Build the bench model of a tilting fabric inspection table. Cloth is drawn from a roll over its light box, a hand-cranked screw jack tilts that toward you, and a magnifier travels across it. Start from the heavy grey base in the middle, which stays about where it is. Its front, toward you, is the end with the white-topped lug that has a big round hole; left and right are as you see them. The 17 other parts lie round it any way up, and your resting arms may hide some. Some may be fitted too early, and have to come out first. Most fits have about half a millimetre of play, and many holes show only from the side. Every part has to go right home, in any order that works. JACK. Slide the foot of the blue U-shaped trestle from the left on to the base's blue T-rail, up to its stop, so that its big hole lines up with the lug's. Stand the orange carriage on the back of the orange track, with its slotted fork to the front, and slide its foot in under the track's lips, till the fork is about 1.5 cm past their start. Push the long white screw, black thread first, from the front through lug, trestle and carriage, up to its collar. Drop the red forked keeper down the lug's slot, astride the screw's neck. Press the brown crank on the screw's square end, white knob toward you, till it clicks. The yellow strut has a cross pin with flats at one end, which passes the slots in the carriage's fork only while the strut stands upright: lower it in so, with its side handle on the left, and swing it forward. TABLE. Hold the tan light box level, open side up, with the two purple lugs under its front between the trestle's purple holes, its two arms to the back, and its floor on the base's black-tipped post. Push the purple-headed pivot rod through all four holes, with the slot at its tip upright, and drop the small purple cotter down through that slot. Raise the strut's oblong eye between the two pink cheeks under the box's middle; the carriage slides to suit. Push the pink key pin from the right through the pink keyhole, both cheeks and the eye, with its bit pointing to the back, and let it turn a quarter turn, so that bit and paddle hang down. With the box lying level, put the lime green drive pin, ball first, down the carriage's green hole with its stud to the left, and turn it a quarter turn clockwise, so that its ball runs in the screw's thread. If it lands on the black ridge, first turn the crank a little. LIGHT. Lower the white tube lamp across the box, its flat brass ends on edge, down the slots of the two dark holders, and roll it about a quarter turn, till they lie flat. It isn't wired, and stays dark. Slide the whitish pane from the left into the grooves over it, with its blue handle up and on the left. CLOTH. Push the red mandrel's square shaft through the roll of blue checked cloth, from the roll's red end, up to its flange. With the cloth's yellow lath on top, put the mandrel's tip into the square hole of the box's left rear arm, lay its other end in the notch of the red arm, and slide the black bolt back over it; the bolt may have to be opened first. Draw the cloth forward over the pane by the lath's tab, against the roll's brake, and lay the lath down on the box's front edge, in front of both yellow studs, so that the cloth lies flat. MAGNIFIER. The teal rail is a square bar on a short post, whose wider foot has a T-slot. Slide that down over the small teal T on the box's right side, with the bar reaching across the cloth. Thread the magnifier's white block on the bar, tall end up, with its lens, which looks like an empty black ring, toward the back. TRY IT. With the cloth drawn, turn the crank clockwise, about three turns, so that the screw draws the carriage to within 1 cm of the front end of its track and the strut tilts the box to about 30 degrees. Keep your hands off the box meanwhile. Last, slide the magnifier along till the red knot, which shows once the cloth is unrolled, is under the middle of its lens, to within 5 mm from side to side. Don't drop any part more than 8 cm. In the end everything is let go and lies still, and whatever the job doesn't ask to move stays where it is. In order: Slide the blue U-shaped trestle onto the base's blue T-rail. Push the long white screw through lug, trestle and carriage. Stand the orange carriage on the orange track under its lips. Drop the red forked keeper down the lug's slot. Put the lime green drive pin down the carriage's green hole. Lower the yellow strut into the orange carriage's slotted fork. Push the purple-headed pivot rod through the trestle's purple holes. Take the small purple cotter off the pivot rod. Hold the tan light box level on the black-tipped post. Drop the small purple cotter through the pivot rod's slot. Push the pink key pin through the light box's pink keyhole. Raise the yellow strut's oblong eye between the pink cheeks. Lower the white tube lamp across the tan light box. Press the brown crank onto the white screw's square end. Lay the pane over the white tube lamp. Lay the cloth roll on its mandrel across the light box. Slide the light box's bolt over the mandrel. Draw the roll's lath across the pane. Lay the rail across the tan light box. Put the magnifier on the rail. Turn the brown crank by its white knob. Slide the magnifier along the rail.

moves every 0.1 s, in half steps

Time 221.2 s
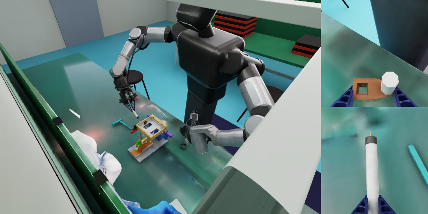C540 R456696469539582459416514448013e466596535 L543700434498561579598516490046e593615358

R538440470501486498490 L500476512498490522490
R537440476500488500490 L500478512499490521490
R540440478497488501490 L496480510499488521490
R541440481496488500490 L496482510497488519490
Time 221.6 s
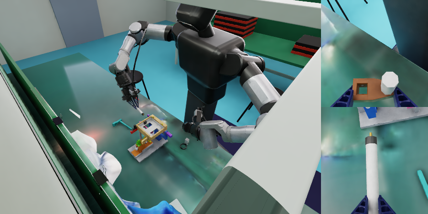C540 R464685465543582462420514441013e465588536 L542696435482561577595532497046e602611357

R540442478496488500490 L495484508497488519490
R539442475497490501490 L493484507499488521490
R542444475499490502490 L494488506500486519490
R539448465501488503490 L488490504500486519490
